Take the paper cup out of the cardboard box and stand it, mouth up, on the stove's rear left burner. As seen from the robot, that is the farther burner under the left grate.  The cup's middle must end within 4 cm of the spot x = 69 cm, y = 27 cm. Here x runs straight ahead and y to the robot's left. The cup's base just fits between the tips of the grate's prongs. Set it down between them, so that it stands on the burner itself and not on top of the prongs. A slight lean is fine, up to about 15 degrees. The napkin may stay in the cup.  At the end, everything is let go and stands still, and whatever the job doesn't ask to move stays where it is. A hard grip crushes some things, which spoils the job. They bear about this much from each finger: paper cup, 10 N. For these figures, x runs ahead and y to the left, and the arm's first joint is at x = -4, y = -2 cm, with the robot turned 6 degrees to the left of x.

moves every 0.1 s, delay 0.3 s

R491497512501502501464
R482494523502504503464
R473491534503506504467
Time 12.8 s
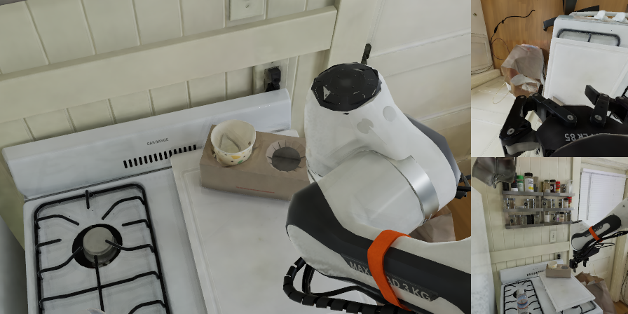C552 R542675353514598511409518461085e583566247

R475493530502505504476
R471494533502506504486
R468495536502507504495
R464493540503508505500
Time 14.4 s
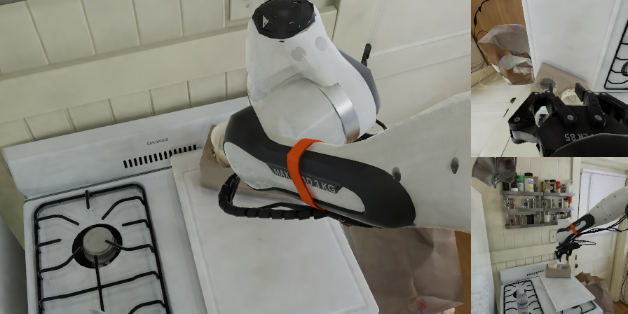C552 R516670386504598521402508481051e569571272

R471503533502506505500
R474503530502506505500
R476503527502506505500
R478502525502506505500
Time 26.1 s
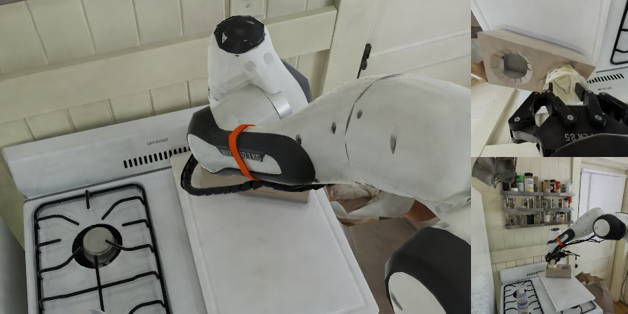C552 R500692410496596527400498492051e557587296

R501519501499502498500
R501519501499502498500
R501518501499502498500
R501518501499502498500
R501518501499502498500
R501520501499502498500
R501521501499502498500
R501523501498502498500
R501524501498502498500
R501525500498502498500
R501525500498502498500
R501525500498502498500
R501525499498502498500
R501525499498502498500
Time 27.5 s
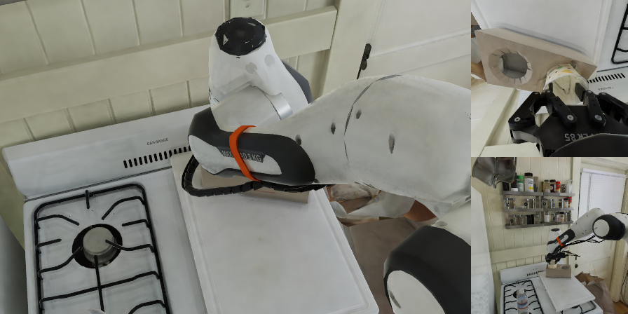C552 R500693411496596527400498492051e557587297

R501525499498502498500
R501525499498502498500
R501524499498502498500
R501524499498502498500
R501524499498502498500
R501518499498502498500
R501512499
R500506499499501498500
R500500500
R500498499
R500495499
R500493499
R500491499
R500492499
R500494499
R500496499
R500498499
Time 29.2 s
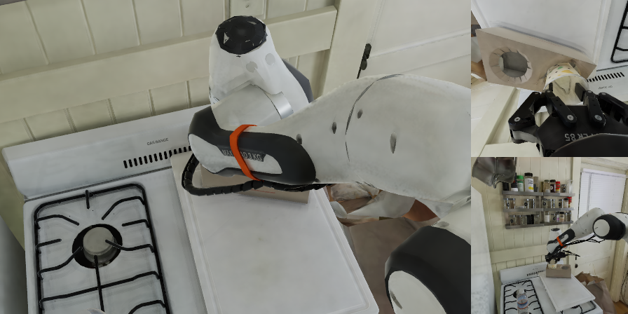C552 R500691411496596528400498492051e557587296

hold
R499498500
R499498502
R499499502
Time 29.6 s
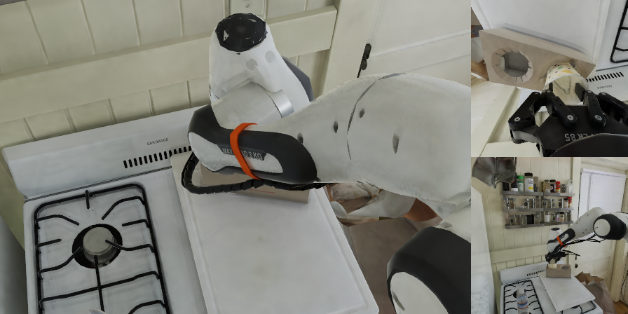C552 R500691410496596527400499492051e557587296

R499501502
R499502502
R499502502
R500502502
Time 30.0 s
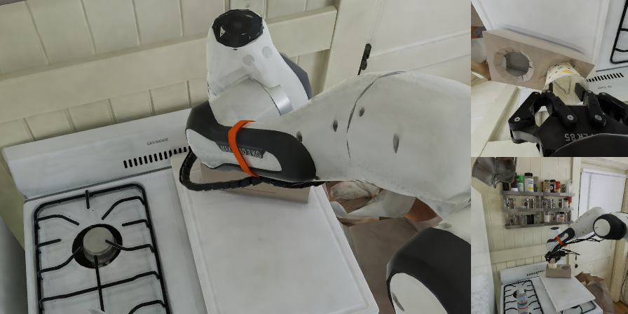C552 R500690410498596526400500492051e557587296

R500502502
R500502502
R500502502
R500502502
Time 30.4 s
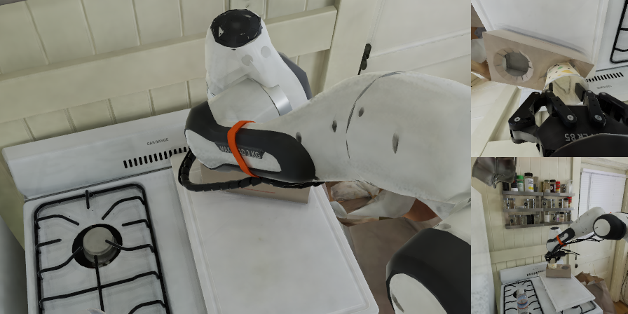C552 R500690410498596526400500493051e557587296

R500501502
hold
hold
hold
hold
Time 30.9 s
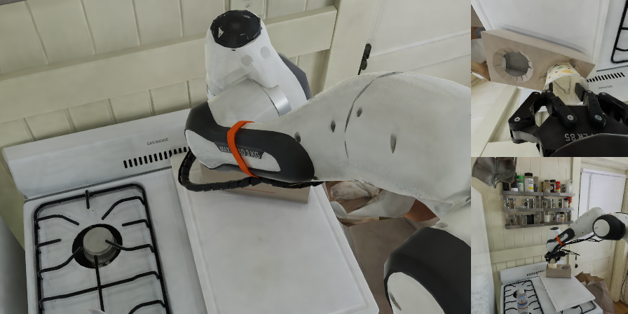C552 R500690411498596526400500493051e557587296

hold
R500493500
R500486500
R500475499
R501466497
R502456495
R502449494
R502446492
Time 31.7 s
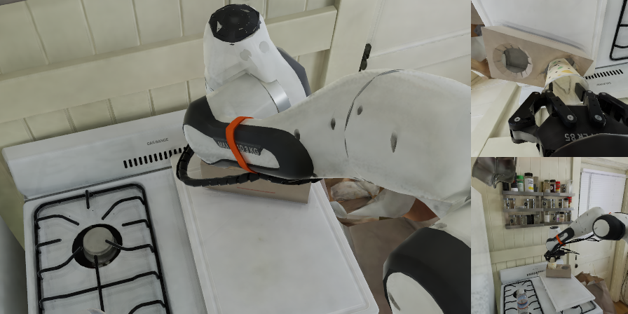C552 R499686412498596527400500493051e557587296

R502446492
R501463491
R501479491498498502500
R500493492498498502500
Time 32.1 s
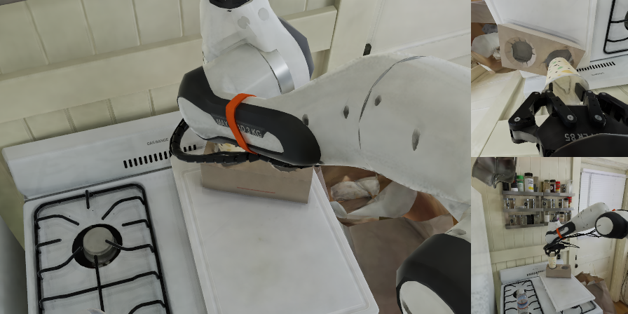C552 R500669413499596528400501495051e558584293

R499499492497497502500
R499500492497497502500
R499500492497497502500
R500499493498498501500
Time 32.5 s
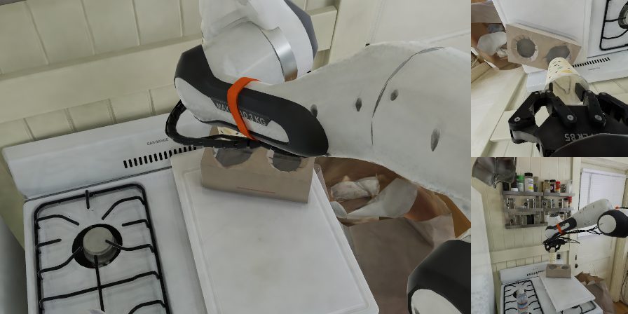C552 R500666413499596529400501495051e559583291

R501499495
R502498496
R502498496
R502499497
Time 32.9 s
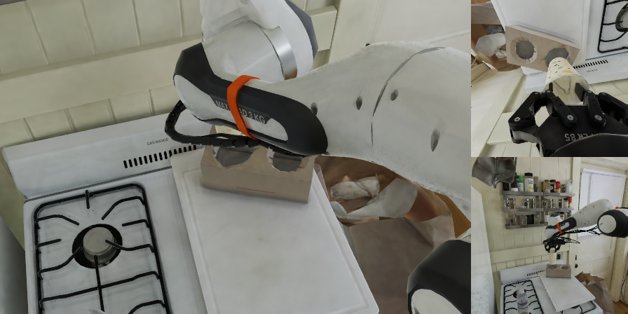C552 R499666412498596527400500493051e559582291

R501500497
R501501498
hold
hold
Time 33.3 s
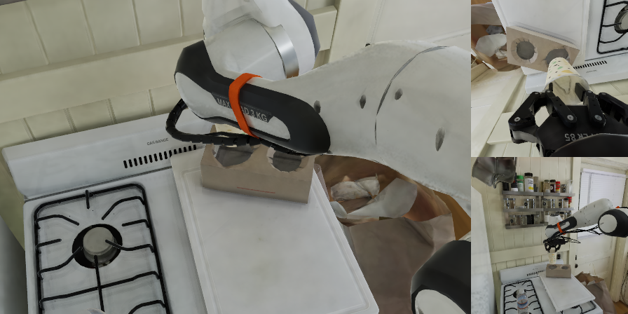C552 R500666411497596526400499493051e559582291

hold
hold
hold
R490498497
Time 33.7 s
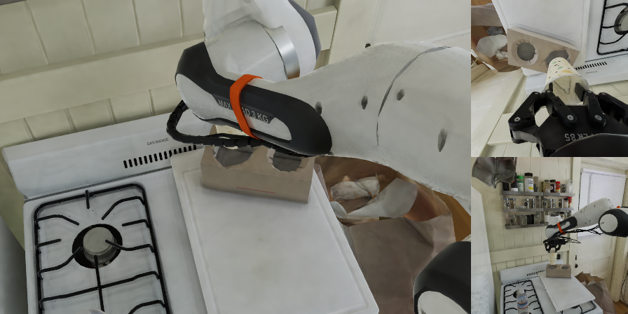C552 R500666410497597526400499493051e559582290

R480497491
R468496485
R460495481
R456495479
R467496485
R468497487501503498500
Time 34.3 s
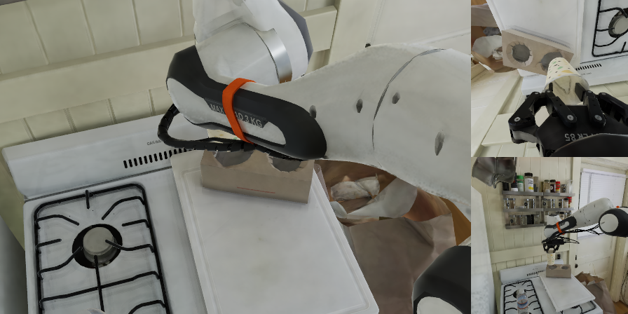C552 R492665406495597526400498491051e558582290

R468498488501503498500
R462498487501503498500
R468499491502503498500
R465502492502503497500
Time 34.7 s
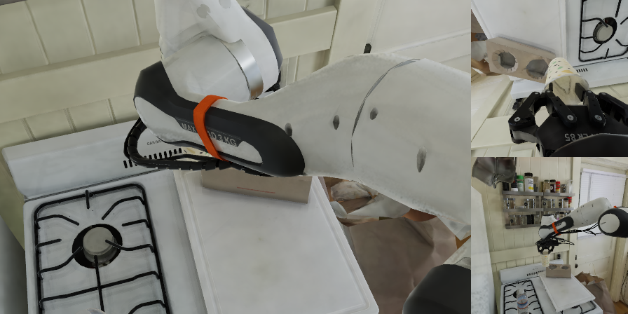C552 R482665399494597525401497490051e555582288

R463506492502503497500
R458508491501503498500
R464508495501503498500
R463510495501503498500
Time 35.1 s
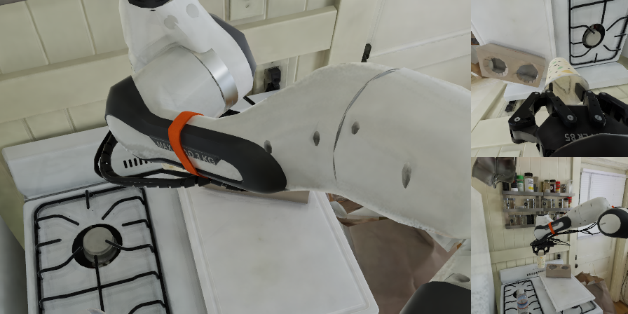C552 R472664393495597525401497490051e553582286

R462511495502503498500
R457513493502503498500
R464512496502503497500
R463515495502503497500
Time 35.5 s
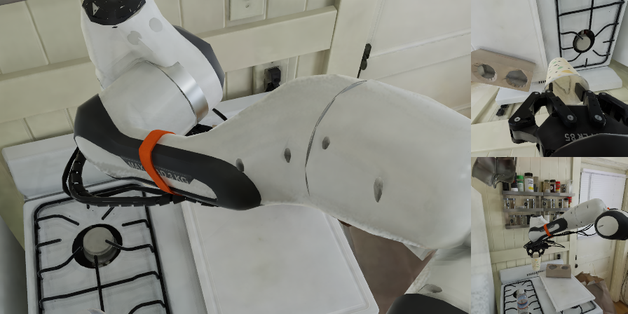C552 R462666387494597525401497490051e549584286

R462518495502503498500
R459522493502503498500
R465519496502503498500
R466523497502503498500
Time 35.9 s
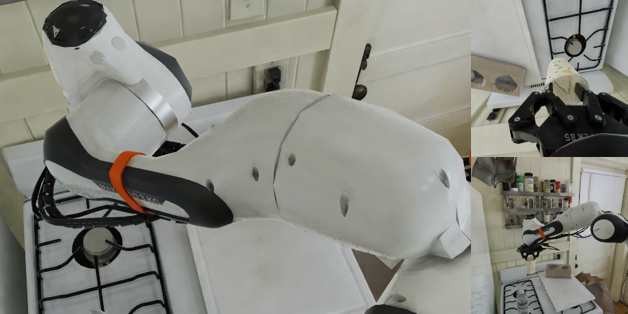C552 R451670382495597524401497490051e543588287

R466527497502504498500
R465529496503504498500
R469527498503503498500
R472525500503503499500
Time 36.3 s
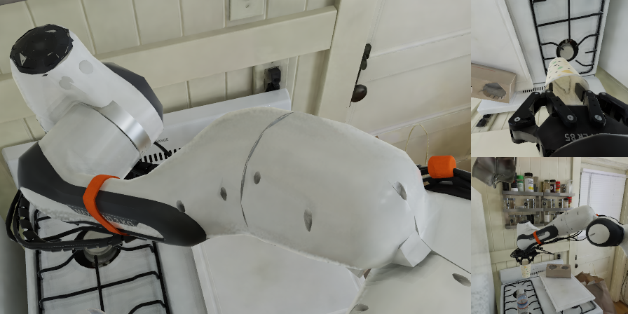C552 R443676378495597524401497490051e539591288

R476523503503503499500
R479520506503503499500
R481518507504502500500
R483515507504502500500
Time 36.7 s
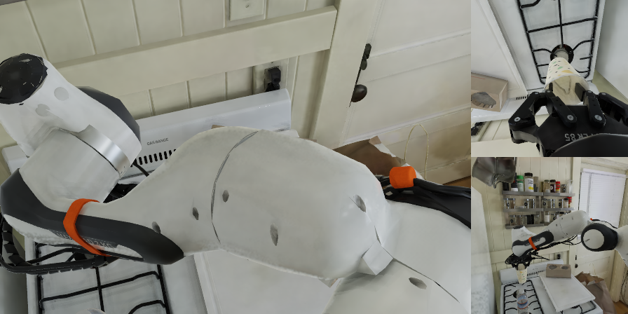C552 R437683374496597523400498491051e535596289

R484514507504502500500
R485513507504502500500
R485513507504502500500
R485513507504502500500
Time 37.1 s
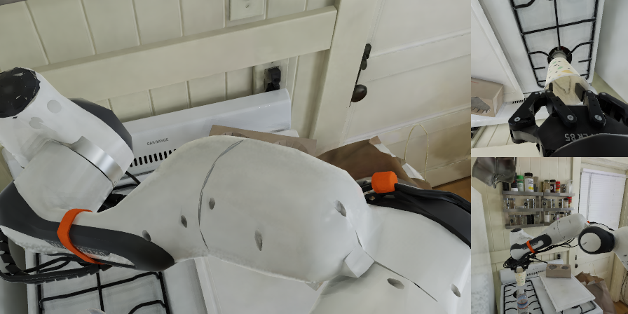C552 R435687373497597523400499491051e533598289

R486512507504502500500
R487510508504502500500
R488508508504502500500
R489506509504502500500
